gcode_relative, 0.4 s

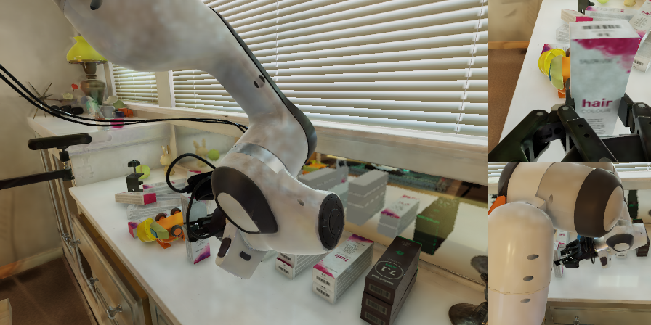R 487 5 94, -2 93 -37, 100 2 0, 44. Camera 215 -469 388, 63 72 -28, 75 -66 -2

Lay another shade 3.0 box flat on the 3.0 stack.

G91 G1 X0.8 Y-13.4 Z23.0 A-0.7 B-0.7 C0.5 S4.6
